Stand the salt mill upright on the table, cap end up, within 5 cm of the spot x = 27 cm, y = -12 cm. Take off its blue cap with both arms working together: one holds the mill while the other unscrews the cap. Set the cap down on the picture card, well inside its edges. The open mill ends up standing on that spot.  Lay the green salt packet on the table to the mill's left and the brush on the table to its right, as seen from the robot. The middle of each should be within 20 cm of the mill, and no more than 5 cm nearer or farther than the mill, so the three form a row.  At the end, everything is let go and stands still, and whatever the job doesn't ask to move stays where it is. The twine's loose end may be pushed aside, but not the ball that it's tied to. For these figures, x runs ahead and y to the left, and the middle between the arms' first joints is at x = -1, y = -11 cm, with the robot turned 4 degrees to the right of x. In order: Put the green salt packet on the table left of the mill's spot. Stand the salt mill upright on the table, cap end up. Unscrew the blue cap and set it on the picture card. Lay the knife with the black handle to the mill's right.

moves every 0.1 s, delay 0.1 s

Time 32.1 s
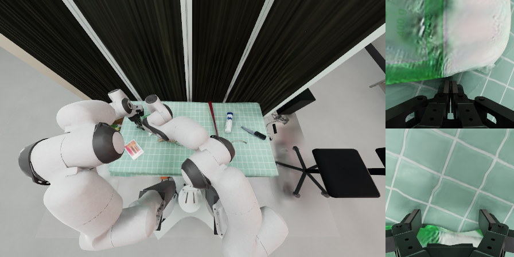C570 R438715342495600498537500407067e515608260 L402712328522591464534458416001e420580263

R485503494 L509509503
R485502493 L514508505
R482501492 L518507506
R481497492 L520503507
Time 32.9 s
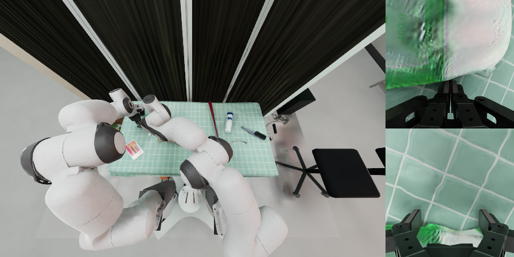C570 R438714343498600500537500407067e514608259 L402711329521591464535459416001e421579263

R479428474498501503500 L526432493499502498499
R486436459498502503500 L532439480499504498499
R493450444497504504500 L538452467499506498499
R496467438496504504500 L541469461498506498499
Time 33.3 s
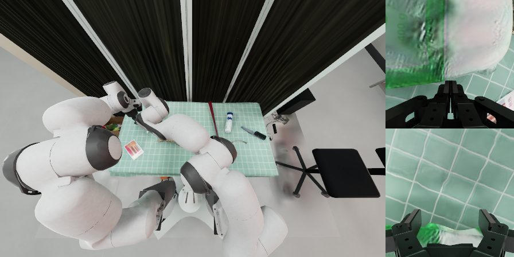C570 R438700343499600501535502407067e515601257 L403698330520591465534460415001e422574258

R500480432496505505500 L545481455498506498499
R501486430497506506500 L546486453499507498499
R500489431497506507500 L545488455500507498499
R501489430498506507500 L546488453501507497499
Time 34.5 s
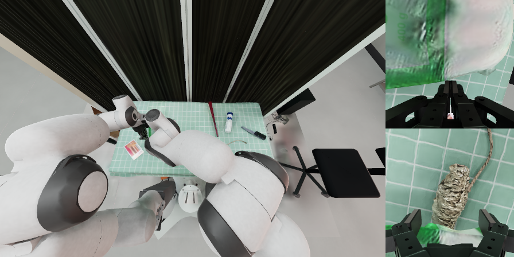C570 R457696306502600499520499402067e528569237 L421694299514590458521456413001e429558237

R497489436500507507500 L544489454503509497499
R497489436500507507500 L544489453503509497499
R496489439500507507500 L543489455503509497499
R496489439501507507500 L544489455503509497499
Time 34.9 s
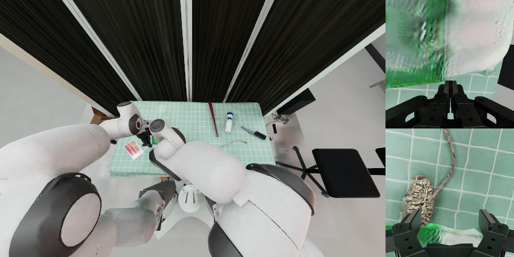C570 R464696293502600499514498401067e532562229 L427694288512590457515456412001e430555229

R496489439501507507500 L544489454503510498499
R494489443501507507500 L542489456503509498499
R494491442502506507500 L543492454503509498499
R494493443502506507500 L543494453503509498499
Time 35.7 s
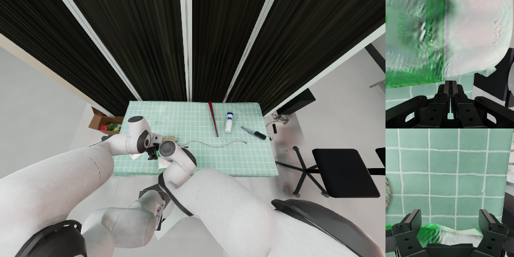C570 R476697269501600498501498400067e538555215 L438695269507590456503456410001e433551215

R478532483502500507500 L525534484502502498499
R476532488502499506500 L522534489501501497499
R476530492502499505500 L518533492
R477526495502499505500 L515529495500501497499
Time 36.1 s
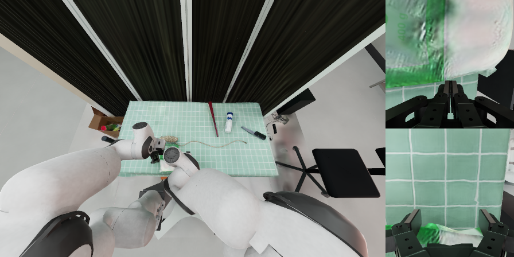C570 R478706265499600498500498400067e536556218 L440703265506590458502458409001e434552219

R479520496502499505500 L513523497500502497499
R481515498502499505500 L511518498501502497499
R484508498502499504500 L509512499501503497499
R487503499502499504500 L506507499501503497499
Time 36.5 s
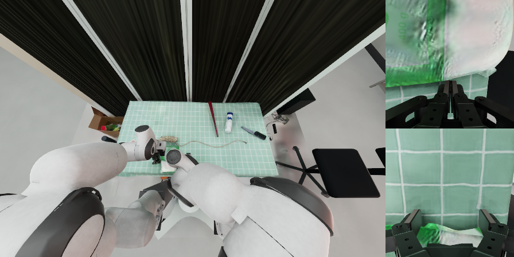C570 R478713264498600498500498400067e532559224 L440710264506590458503457410001e434554227

R492498499502499503500 L502501499500503497499
R495495499502499503500 L499498499500503498499
R498494499502499503500 L497497499500502498499
R501494498502499502500 L494496498500503498499
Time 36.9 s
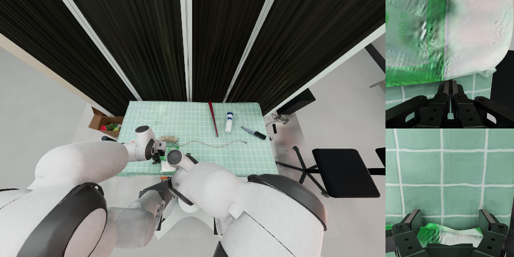C570 R477714264497600499499499400067e532560225 L439712265507591458503458409001e434555229

R505493498 L493496498500503498499
R509493497 L491495497500503498499
R510493496 L491495497500503498499
R512493496 L491495496500503498499
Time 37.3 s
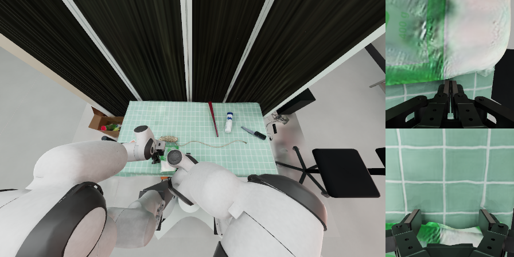C570 R476714265496600500499499400067e532560225 L438712265507591458504458409001e434555229

R514493495 L491495496500504498499
R514494495 L492495495500504498499
R514495495 L493495495500504498499
R513496494 L493495495499503499499
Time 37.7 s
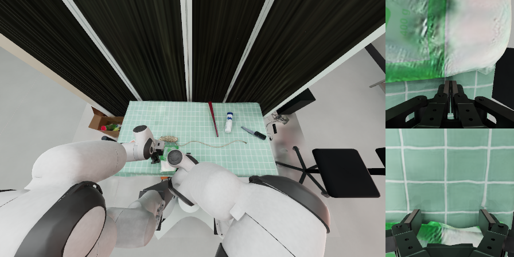C570 R477713265496600500499500400067e532560224 L438711265508591459503458409001e434555229

R512496494 L494495495499503499499
R512496494 L494495495499503499499
R510496494 L494495495499503499499
R507496495 L495495496
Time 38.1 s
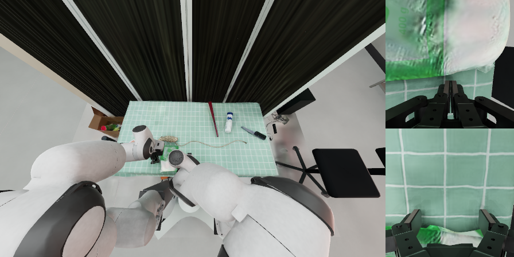C570 R479713265496600500500500400067e533559224 L437711265508590458502458409001e433554229

R503497496 L497496496
R499498498 L499498497
R498500500 L500499497
R498501501 L501501497
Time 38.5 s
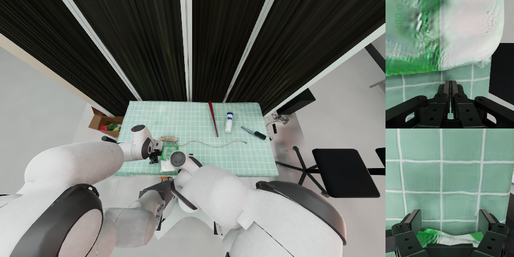C570 R480712263496600501501501400067e534558222 L436710265508590458500457409001e433554227

R499502501 L501501497
R499502501
R499502501
R498502501
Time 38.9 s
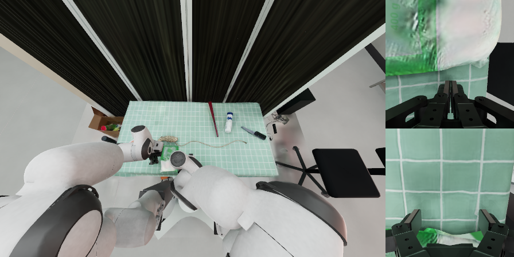C570 R480712263495600501500501400067e534558222 L436710264508590457500457410001e433554227

R498502501
R498502501
R498502501
R498502501
R498502501
R499502500
R499502500
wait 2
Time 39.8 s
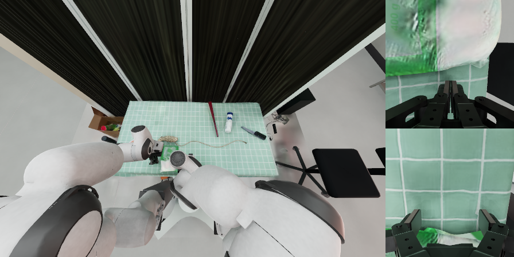C570 R480712264495600500500500400067e534558222 L436710264508590457500457410001e433554227

hold
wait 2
R501493500 L500494500
R501487500 L500488500
R504474501500501500500 L499475500500501500514
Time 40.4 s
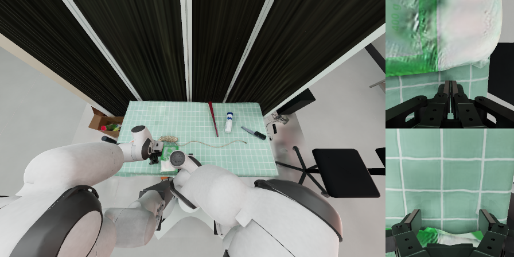C570 R479712264495600500500500400067e534558222 L436710264507590458500458409001e433554226

R508462502 L499462499500502499509
R516455507499504498500 L500455498501506498523
R523452511499507497500 L501451498502509497514
R532462517498511497500 L503458497504515494530
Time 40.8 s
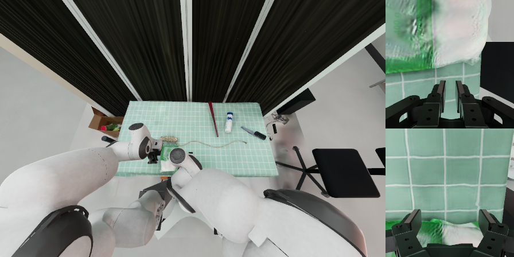C570 R480705265495600499497498400067e537556218 L436702265507591459497459409018e433551218

R538472521497514496500 L507466496504520492521
R542483524496517496500 L509474494505524491530
R544490526495519495500 L510478494504526490521
R543492527495520495500 L510480494504527490528
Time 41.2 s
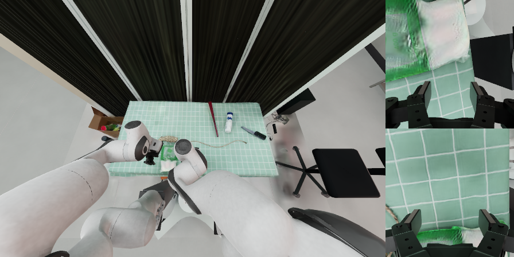C570 R489698272497600496484496401067e543553212 L438692266506593463478465409051e432550205

R541493528495521495500 L511481495505527490519
R539493528495521495500 L511481496505528490512
R538494529495521494500 L511480495505528490500
R538496529494521494500 L510480495504528491500
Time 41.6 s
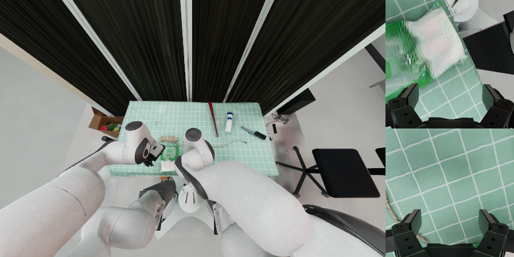C570 R501696281499600492464492407067e546553214 L442688266505594467451474417075e431550197

R539498530494521494500 L510480495504527491500
R540499531494521494500 L510480496504528492500
R540499532494520493500 L509480496504528492500
R540499532494520493500 L509480496504528492500
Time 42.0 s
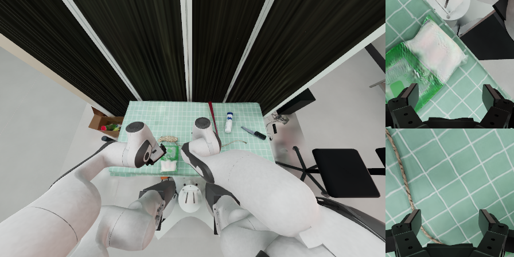C570 R512695290500599486446488417067e547554218 L446683266504596471429483432075e430550190

R540499532494520493500 L509481496504528492500
R540499532494520493500 L509481496504528492500
R540499532494520492500 L509481495504528492500
R541499532494521492500 L509481495504528493500
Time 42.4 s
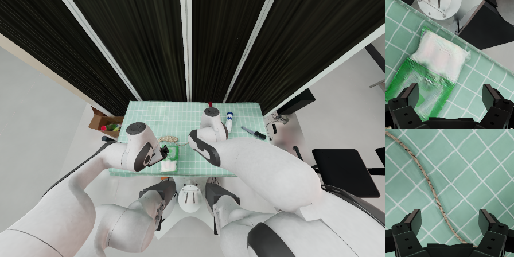C570 R523694299500598481430486430067e549556224 L450678267503597476412492454075e427552183

R541498532494521492500 L509481495504529493500
R541498532494520493500 L509481495503529494500
R541498532493520493500 L509481495503529494500
R541498532493520493505 L508481496503529495500
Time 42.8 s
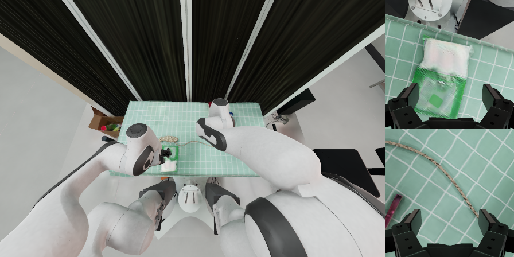C570 R534694308499597476417486446067e551559231 L453673267503598481402499480075e423553178

R540498533493521492505 L508481496503529495500
R540498533493521493500 L508481496503529495500
R539498533493521493500 L509481497503529496500
R539498533493521493500 L509481497503529496500
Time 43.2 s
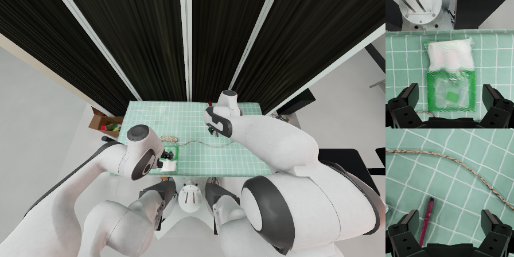C570 R545693317499596471407488464072e553563238 L457669267502599485400503508075e419555173

R538498534493521494500 L509481497503529496500
R537498534493522494500 L508481497503529497500
R537497534493522494500 L508480498502529497500
R537497534493522494500 L508480498502529498500
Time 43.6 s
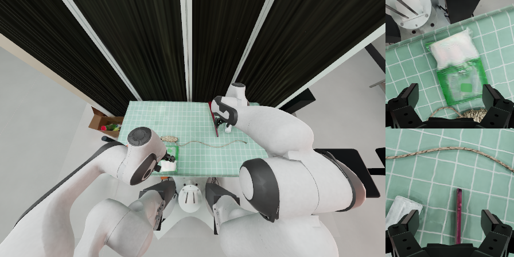C570 R557693326497594466402491484072e555569246 L461665267501600491407504536075e415558170

R536497534493521494500 L508480498502528498500
R526497526495516495500 L505484499501521499500
R524497524495514496500 L504484500500519500500
R521497521495514496500 L503485500500518500500
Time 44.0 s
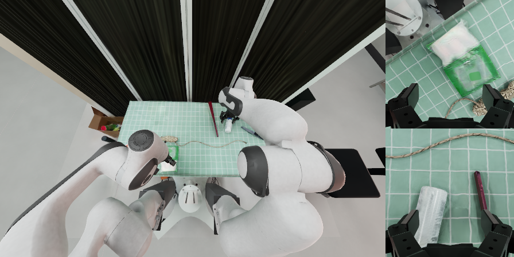C570 R566693334494592462400494502072e558576254 L464661266501600495419504558075e410559169

R520496519496513496500 L503485500500518500500
R517496516496511496500 L502487500499514500500e482503508
R516495514497510496500 L502487500499514500500e479504509
R514495512497509497500 L502487500499514500500
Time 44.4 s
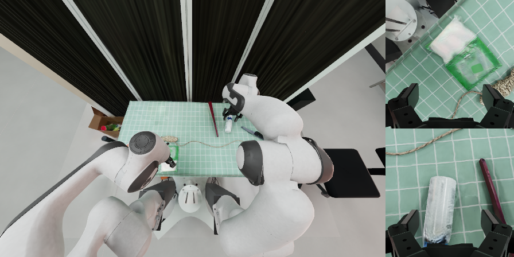C570 R571693339491592461401496512072e559581258 L466658267500600497428502570075e408560169

R513494510497508497500 L502487500499514500500
R512494509497507497500 L501488500499513500500
R510494507497506497500 L499489501499511500500e479504511
R509495506497506497500 L499489501499511500500e475505514
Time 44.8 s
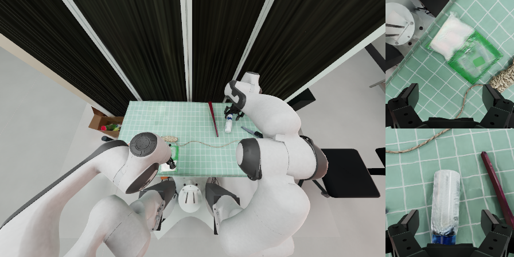C570 R574693342490591460402497517072e561584260 L467656267500600499437501578075e403562170

R508495505498506497500 L501488500499513500500
R507495504498505497500 L501489499499511500500
R506494503498504497500 L499490500499509501500
R505494501498503498500 L497491501498507501500e480505515
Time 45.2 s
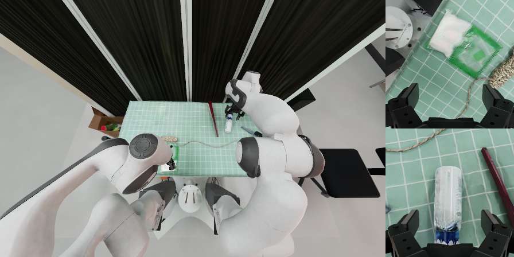C570 R575693343490591460402498520072e561585262 L469655267501600501446500584075e397563173

R505494501498503498500 L496492501498505501500e482504515
R505494500498503498500 L496493501497503500500
R505494500498503498500 L496494500
R504495500499503498500 L495495501
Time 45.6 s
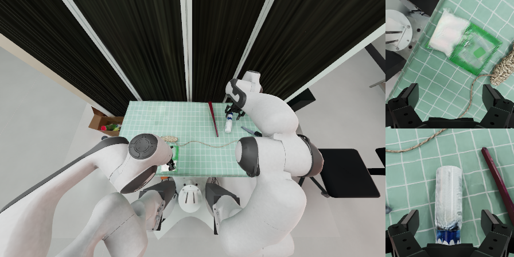C570 R575692343490591459402498521072e561586262 L469654266501600501450500587075e394564175

R502497500 L495495501
L496495502
L498497501
hold
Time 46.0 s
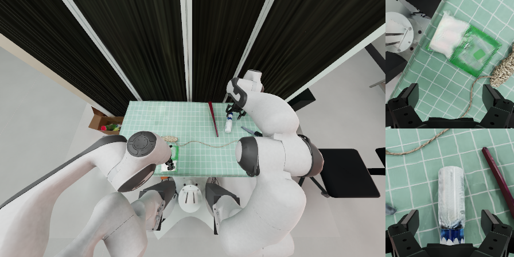C570 R576691343490590458403500523072e561586262 L468653267501600499450501587075e393564176

hold
hold
hold
hold
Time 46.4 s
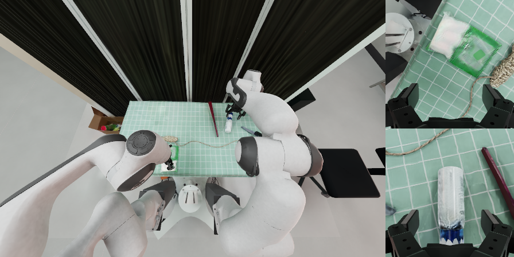C570 R576691343490590458403500523072e561586262 L468653267501600499450501587075e392564176

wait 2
R500504498
R499507497
R497517493500499500500
R496525489
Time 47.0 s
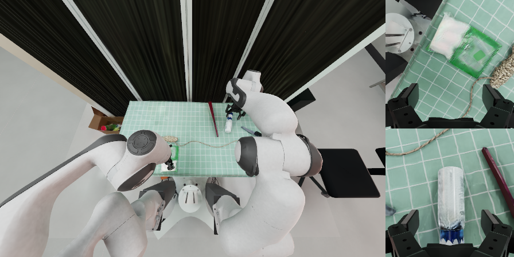C570 R576692343490590458403500523072e561587262 L468653267500600499450501586075e393564176

R495535486
R495541484
R495540483502498500500
R495537484
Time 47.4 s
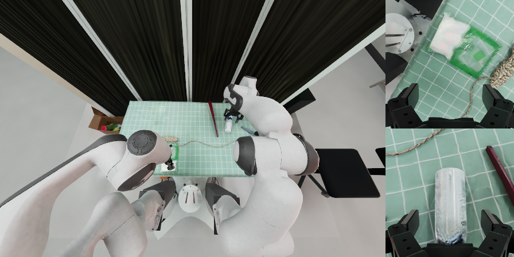C570 R575701339491590457403501523072e560588263 L468653267500600499450501586075e393564176

R496528487502498501500
R496521491503498501500
R497513495503498501500
R498508497503498501500
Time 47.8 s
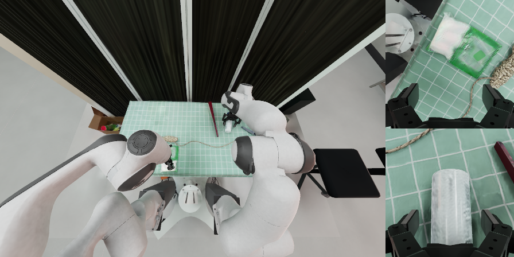C570 R574710335491589456403502523072e559589264 L468653267500600499450501586075e393564176

R498504499503498502460
R498502500503498502460
R498502500503498502460
R498502500503498501460
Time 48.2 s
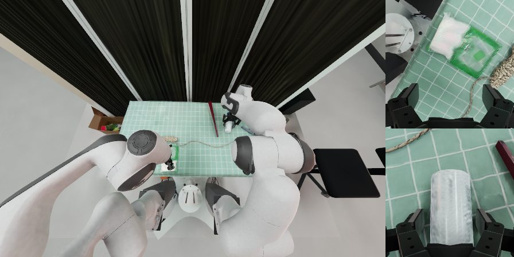C570 R574711334491589456403502523057e559589264 L468653267500600499450501586075e393564176

R498502500503498501460
R498501499502498501460
R498501499502498501460
R498501499501499501460
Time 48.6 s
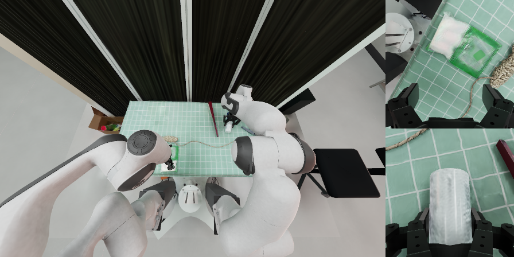C570 R574711335491590457402501522043e559588263 L468653267500600499450501586075e393564176

hold
hold
hold
hold
